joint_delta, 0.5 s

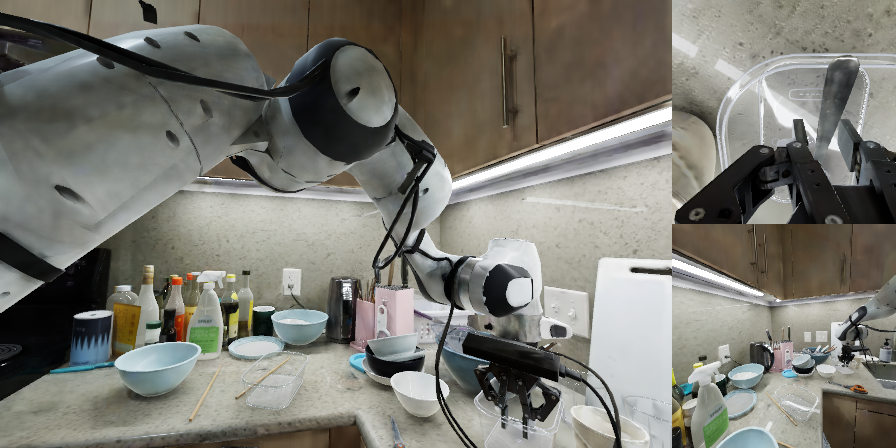R joints -31 45 -5 -85 8 134 -16, 604 -416 48, 6 -1 -100, 39 92 1, 30. Camera -23 -292 374, 93 37 8, 37 -93 3

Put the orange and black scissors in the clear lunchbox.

R507402496457486452498499
